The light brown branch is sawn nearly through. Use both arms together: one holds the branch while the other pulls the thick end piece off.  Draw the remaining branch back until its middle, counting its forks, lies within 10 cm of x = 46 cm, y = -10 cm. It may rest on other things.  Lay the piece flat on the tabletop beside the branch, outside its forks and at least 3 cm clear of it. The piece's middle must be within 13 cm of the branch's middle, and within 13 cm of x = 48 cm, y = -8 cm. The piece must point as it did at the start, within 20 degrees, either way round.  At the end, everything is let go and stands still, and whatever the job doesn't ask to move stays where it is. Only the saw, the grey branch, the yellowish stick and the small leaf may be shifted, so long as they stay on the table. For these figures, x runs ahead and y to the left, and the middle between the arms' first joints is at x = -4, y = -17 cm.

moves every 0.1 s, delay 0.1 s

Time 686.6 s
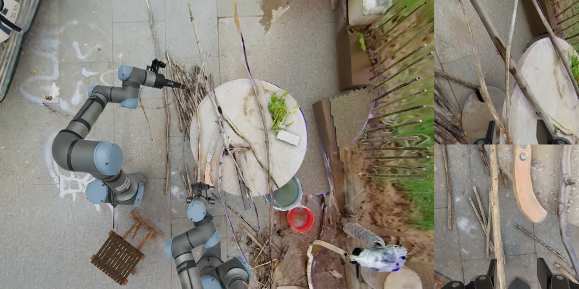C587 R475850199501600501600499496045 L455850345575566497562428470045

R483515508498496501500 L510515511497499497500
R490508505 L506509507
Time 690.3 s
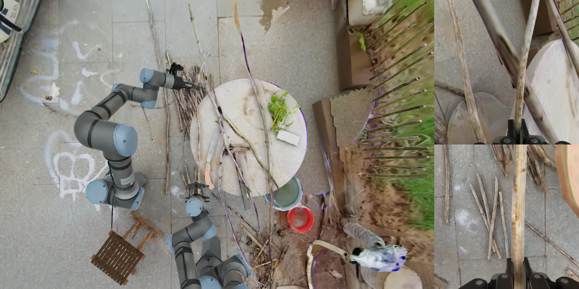C587 R472876190500600500600500499012 L474867346577564496561426472008

R499499469
R499499475
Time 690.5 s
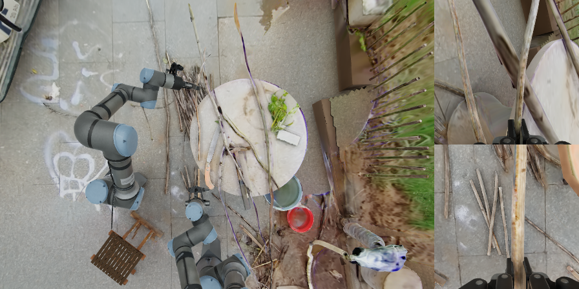C587 R472876187500600500600500499012 L474867346577564496561426472008

R499499483
R499499490
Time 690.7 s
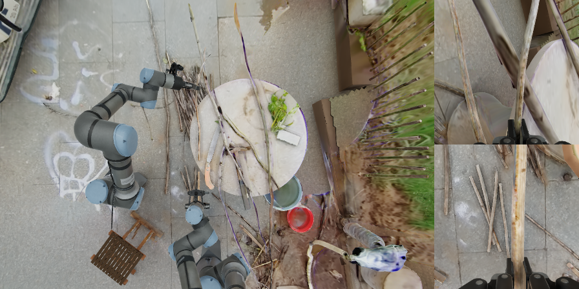C587 R471876184500600500600500499012 L474867346577564496561426472008

R500499495
R500499498
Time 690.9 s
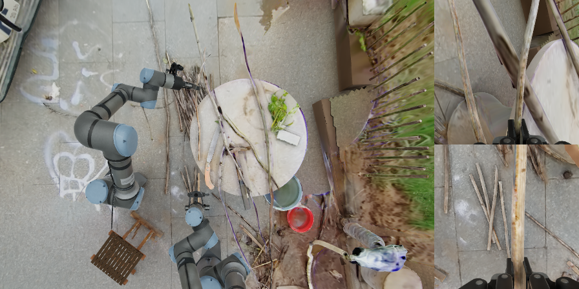C587 R471876183500600500600500499012 L474867346577564496561426472008

R500499500
hold
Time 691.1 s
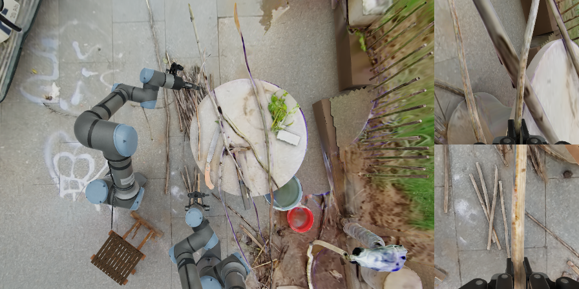C587 R471876182500600500600500499012 L474867346577564496561426472008

hold
hold
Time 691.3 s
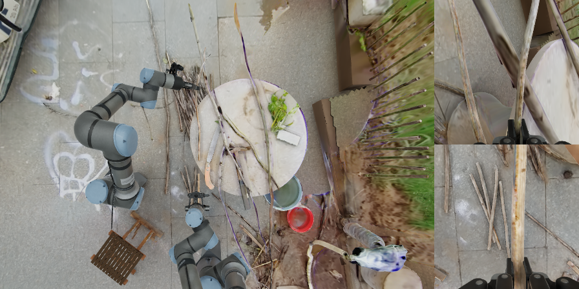C587 R471875182500600500600500499012 L474867346576564496561426473008

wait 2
R500494500 L500498500500500503493
R500488500 L500495500500500506493
R500472500 L499492500500499513493
R499459501 L499488501501498520493
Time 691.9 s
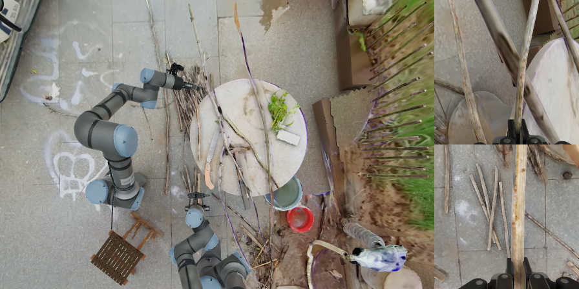C587 R471874182500600500600500499012 L474867345575566496563427473008

R499444501499499500490 L498487501501497529493
R500433500499498500490 L498487500502497536493
